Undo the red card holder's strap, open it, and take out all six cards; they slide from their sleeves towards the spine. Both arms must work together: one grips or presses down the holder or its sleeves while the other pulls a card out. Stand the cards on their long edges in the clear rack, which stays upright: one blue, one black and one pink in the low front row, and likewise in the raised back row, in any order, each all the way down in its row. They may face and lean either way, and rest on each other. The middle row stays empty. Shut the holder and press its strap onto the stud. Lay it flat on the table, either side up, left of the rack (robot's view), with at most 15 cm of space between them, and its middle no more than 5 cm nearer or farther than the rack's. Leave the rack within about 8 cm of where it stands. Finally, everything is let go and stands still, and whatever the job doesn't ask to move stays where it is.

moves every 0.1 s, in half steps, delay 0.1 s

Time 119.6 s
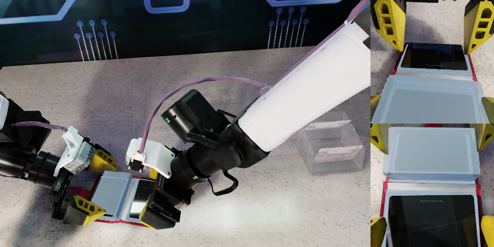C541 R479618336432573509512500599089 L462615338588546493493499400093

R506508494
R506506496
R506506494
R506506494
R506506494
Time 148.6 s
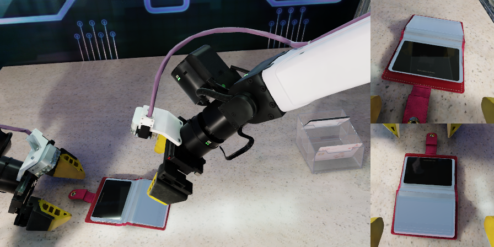C541 R479606337431572502504501600095 L446614336586550499502494400094

R422522499503498524500 L503496516513496491500
R442512500503498520500 L503496516511496491500
R458488503505500518500 L503496516511496491500
R466476504505500516500 L503496516511496491500
R470470502505500516500 L503498514510496493500
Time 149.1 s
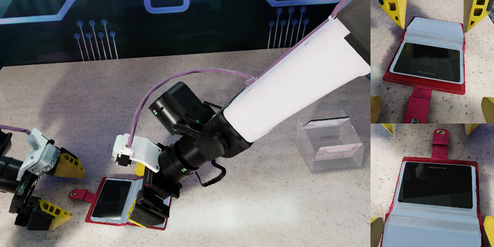C541 R473615336429571501503502600095 L447614336587549499502495400094

R472470502503498516500 L501498512508496495500
R474470502503498514500 L500500506
R476472501503498514500
R476472501503498514500 L498502496
R476474501501498514500 L498502494
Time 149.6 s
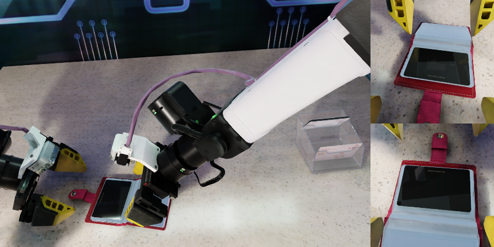C541 R471614336428569502503501600095 L447613339589546504504500400094

R482478499501498510500 L500502494
R488484499500498508500 L500502496
R492488498
R494490498
R496494498
